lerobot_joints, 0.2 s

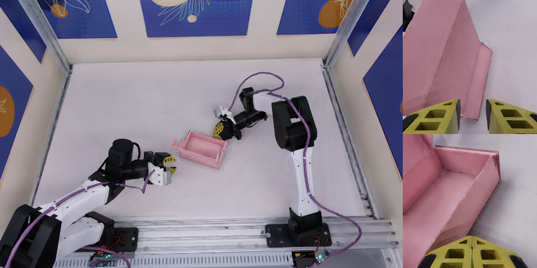R joints 14 137 93 -53 -63 -80, 366 -59 24, -27 85 -45, 95 17 -26, 0. L joints -24 62 16 13 42 69, 211 89 113, 30 -86 -41, -76 5 -65, 25. Camera -178 -5 964, 51 0 -86, -2 -100 -1
{"right_j1.pos": 13.9, "right_j2.pos": 136.6, "right_j3.pos": 93.3, "right_j4.pos": -53.5, "right_j5.pos": -62.7, "right_j6.pos": -80.3, "right_grip.pos": 0, "left_j1.pos": -23.6, "left_j2.pos": 61.8, "left_j3.pos": 16.5, "left_j4.pos": 13.2, "left_j5.pos": 42.0, "left_j6.pos": 69.2, "left_grip.pos": 27}

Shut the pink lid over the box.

{"right_j1.pos": 13.9, "right_j2.pos": 136.6, "right_j3.pos": 93.3, "right_j4.pos": -53.5, "right_j5.pos": -62.7, "right_j6.pos": -80.3, "right_grip.pos": 0, "left_j1.pos": -26.7, "left_j2.pos": 63.7, "left_j3.pos": 17.1, "left_j4.pos": 16.4, "left_j5.pos": 37.4, "left_j6.pos": 65.2, "left_grip.pos": 27}
